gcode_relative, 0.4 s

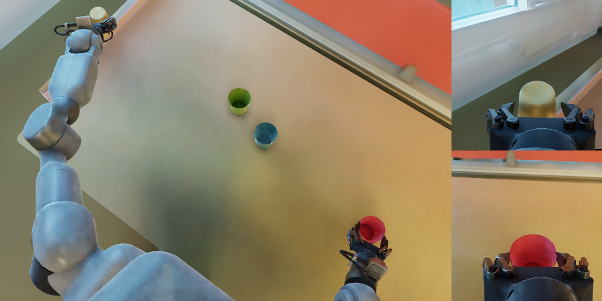R 507 -299 115, 76 8 -64, 11 -99 1, 75. L 601 831 107, 59 57 -58, 69 -72 0, 80. Camera 117 -59 1322, 27 19 -94, 58 -81 0

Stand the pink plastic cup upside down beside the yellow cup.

T1 G91 G1 X-1.2 Y1.1 Z52.7 A0.2 B0.0 C0.2 S58.2
T2 G91 G1 X-25.6 Y-27.6 Z31.5 A-1.6 B-0.4 C-0.1 S80.5
